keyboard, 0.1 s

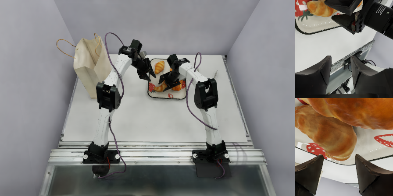R 116 918 619, -25 97 7, 51 20 -84, 58. L 37 785 596, 64 77 6, 76 -64 14, 33. Camera 963, 1 87 50, 100 -1 0

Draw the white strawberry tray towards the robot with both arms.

R> r6 L> a3 f7 w11 i3 j2 x1
